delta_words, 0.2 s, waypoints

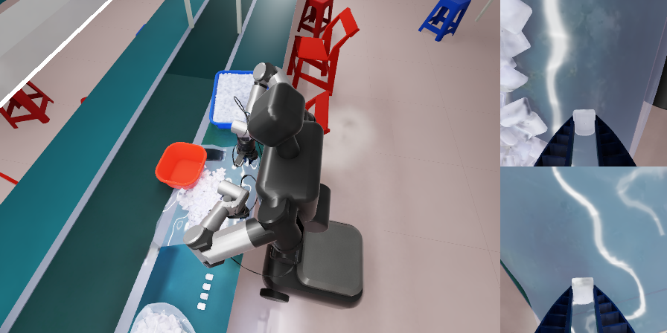R -15 1185 795, 1 100 0, -87 1 50, 21. L -65 1194 463, 1 100 0, 99 -1 -11, 21. Camera 1203, 0 84 54, 100 0 0

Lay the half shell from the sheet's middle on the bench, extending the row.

R left 3 up 11 away 1 tipaway 0 close 4 L up 12 away 1 tipaway 0 close 4
